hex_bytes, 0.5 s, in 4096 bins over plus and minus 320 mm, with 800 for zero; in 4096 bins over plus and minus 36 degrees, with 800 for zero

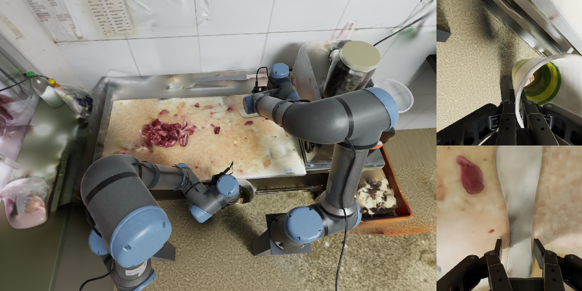R 249 1044 727, 1 100 0, 10 0 99, 46. L 55 1100 289, 9 99 9, 72 -13 68, 8. Camera 1058, -1 89 46, 100 1 0

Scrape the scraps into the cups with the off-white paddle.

81A7378027E28027E0779800800800800800800FFE
